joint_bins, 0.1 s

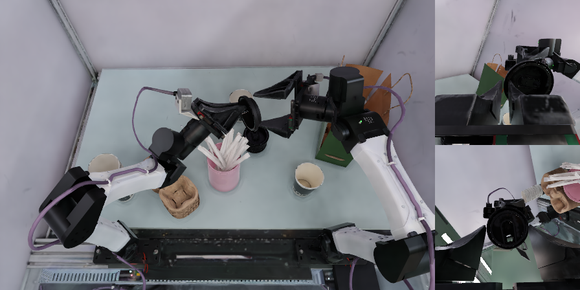R joints 15 68 72 -28 -47 86, 264 -82 385, 41 87 -28, -34 -14 -93, 79. L joints -43 83 42 69 10 -34, 284 -28 369, 52 -72 46, -84 -33 43, 11. Camera -171 7 957, 50 3 -86, 1 -100 -3

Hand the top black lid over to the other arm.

128 128 128 129 128 128 222 128 128 128 128 128 128 24
